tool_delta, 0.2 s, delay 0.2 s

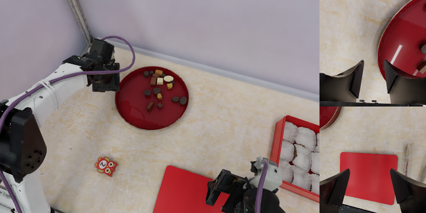R 181 599 60, 2 68 73, 94 24 -24, 89. L -194 670 429, 0 87 49, 100 0 0, 45. Camera 750, 0 89 46, 100 0 0

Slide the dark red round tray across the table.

L486494521500500499501
